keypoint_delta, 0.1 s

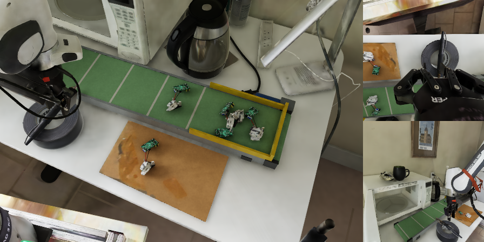R -322 707 478, -7 99 -12, -90 -2 43, 46. Camera 818, 0 85 53, 100 0 0

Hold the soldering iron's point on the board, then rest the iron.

R485496510494497495503499493
